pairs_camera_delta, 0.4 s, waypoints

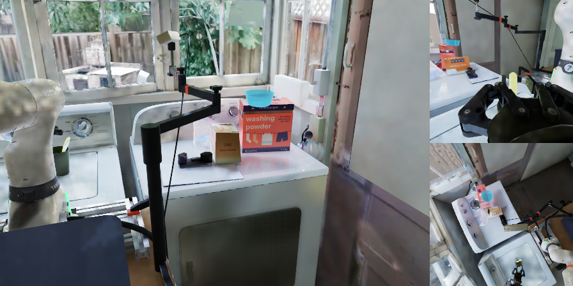R -583 -32 1255, 94 8 -33, -34 32 -89, 46. Camera 565, 0 -94 -34

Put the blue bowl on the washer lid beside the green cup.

position x=+23 y=-40 z=+11 rotation rx=+2.9 ry=+1.9 rz=+7.2 grip=-1
